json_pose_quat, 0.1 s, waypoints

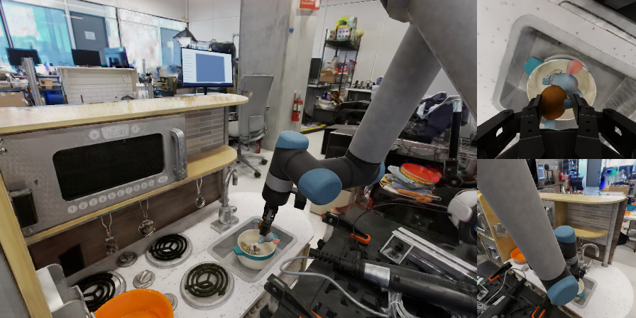R 551 -108 130, 19 -1 -98, -44 89 -9, 37. Camera 234 393 572, 61 -70 -37, -74 -67 5
{"arm": {"position": [0.551, -0.108, 0.130], "rotation": [0.091, -0.228, 0.969, -0.024], "gripper": 0.037}}

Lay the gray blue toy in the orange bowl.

{"arm": {"position": [0.550, -0.109, 0.135], "rotation": [0.100, -0.228, 0.968, -0.028], "gripper": 0.000}}
